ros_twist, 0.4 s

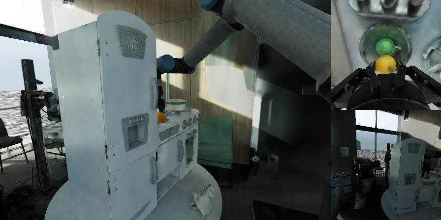R 667 -330 23, -14 8 -99, -7 -100 -7, 61. Camera 303 447 207, 38 -91 -17, -92 -38 -1

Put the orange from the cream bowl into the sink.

twist: {linear: {x: 0.001, y: 0.001, z: 0.000}, angular: {x: 0.00, y: 0.00, z: 0.00}}
gripper: {position: 0.021}
